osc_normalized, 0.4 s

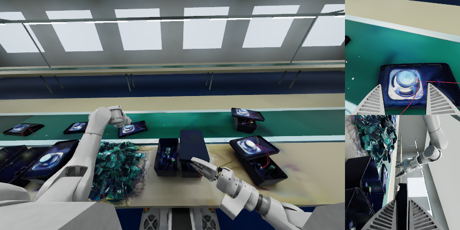R 171 -64 190, 62 78 -2, 4 -1 100, 20. L 536 417 129, 66 28 -70, 39 -92 0, 80. Base. Camera -116 28 654, 83 2 -56, 1 -100 -2

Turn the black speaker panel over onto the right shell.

[-0.081, -0.056, -0.207, -0.025, -0.123, 0.046, 1.00, 0.001, -0.015, -0.002, -0.006, 0.004, -0.003, -0.35, 0.000, 0.000, 0.000]
